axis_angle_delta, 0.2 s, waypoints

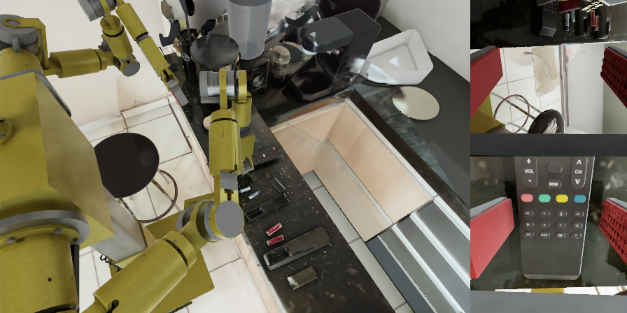R 484 -46 27, 0 -1 -100, -6 -100 1, 62. L 378 143 182, 21 -73 -64, -6 -67 74, 72. Camera 269 -454 811, 23 48 -85, 90 -43 0

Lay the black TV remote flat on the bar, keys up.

right position: 0.0 -0.1 2.5; rotation: 0.48 -0.58 0.66 0.3; gripper: 6.4
left position: 0.0 0.0 0.0; gripper: 7.3
